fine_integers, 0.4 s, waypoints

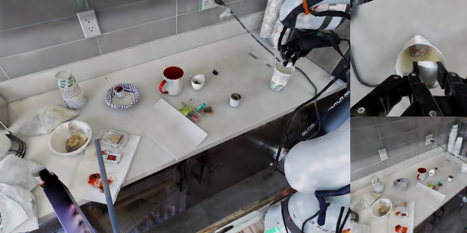R 502 -369 156, 4 -6 -100, 27 96 -4, 30. Camera -22 374 747, 58 -25 -78, -39 -92 0
50228,-36942,15586,4236,30591,-806,2973

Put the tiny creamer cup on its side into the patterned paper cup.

51378,-37638,11164,4259,30955,-270,7
